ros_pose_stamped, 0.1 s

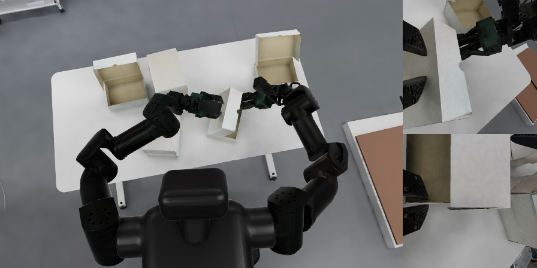R 534 -209 49, 20 69 -69, 96 -29 -1, 9. L 469 -118 164, 16 -61 -77, -88 27 -40, 34. Camera 4 -26 1320, 30 -1 -95, -7 -100 -1
right_pose: {position: {x: 0.5339, y: -0.2088, z: 0.0488}, orientation: {x: -0.740, y: -0.546, z: -0.314, w: 0.237}}
right_gripper: {position: 0.0092}
left_pose: {position: {x: 0.4686, y: -0.1179, z: 0.1644}, orientation: {x: 0.511, y: -0.791, z: 0.320, w: 0.104}}
left_gripper: {position: 0.0339}

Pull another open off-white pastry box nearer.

right_pose: {position: {x: 0.5302, y: -0.2256, z: 0.0684}, orientation: {x: -0.738, y: -0.547, z: -0.317, w: 0.235}}
right_gripper: {position: 0.0201}
left_pose: {position: {x: 0.4681, y: -0.1218, z: 0.1613}, orientation: {x: 0.514, y: -0.790, z: 0.319, w: 0.103}}
left_gripper: {position: 0.0336}
